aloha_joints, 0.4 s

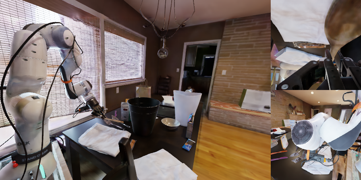R joints 15 9 22 -142 -55 118 145, 407 121 150, 26 -66 -70, 92 39 -3, 14. Camera 8 -625 549, 69 69 -20, 71 -70 3
[0.267, 0.152, 0.389, -2.470, -0.968, 2.055, 2.537, 0.16]

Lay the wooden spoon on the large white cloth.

[0.291, 0.484, 0.318, -2.329, -1.177, 2.105, 2.767, 0.00]
